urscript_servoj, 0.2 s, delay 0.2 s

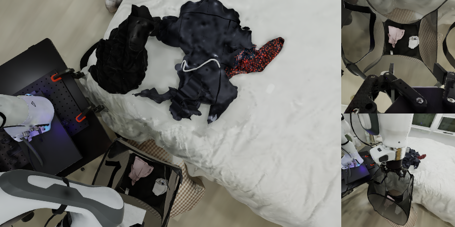R joints -34 12 -39 -122 8 131 62, 169 -536 385, -1 0 -100, 62 -78 0, 74. Camera 476 -345 1136, 2 3 -100, 84 -54 0
servoj([-0.5985, 0.2014, -0.6809, -2.1341, 0.1436, 2.2876, 1.0793])
rq_move(38)

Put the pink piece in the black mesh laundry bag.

servoj([-0.5936, 0.1876, -0.6863, -2.1424, 0.1382, 2.2844, 1.0864])
rq_move(39)
